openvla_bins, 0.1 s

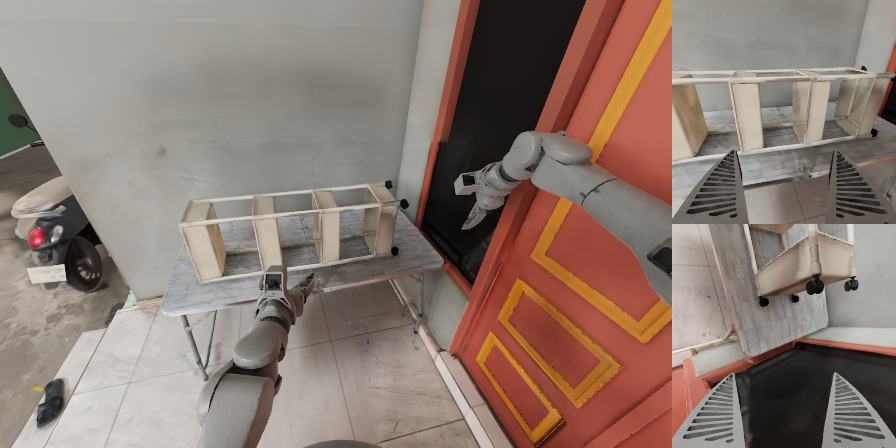R 406 -50 866, -1 30 95, -1 -95 30, 119. L -127 144 748, -2 -22 97, 100 -1 2, 119. Base. Camera 733, 1 -84 -55

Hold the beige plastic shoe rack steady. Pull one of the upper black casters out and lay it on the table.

128 128 128 128 128 128 252 128 128 128 128 128 128 253 132 128 129
